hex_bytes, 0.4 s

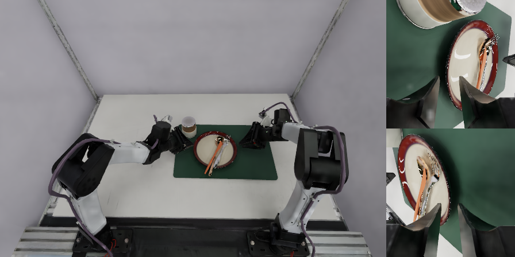R 209 741 497, -63 65 42, 71 71 -2, 27. L -40 739 497, 54 54 65, 71 -70 -1, 27. Camera 796, -2 78 62, 100 2 0

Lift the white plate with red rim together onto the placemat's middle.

7907F28DB8077F7808B4578F7E78A4800800800B21
